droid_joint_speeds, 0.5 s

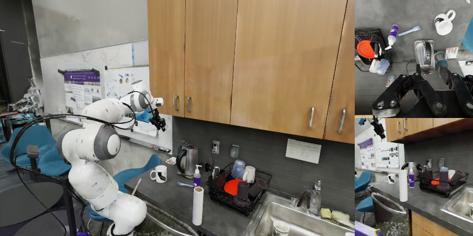R joints -7 -33 10 -120 -10 113 31, 476 -9 469, 42 -23 -88, 46 89 -1, 44. Camera -590 -442 794, 93 29 -22, 29 -96 0

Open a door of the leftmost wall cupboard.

[-0.16, 0.24, 0.16, 0.38, -0.38, 0.48, 0.14, 0.55]
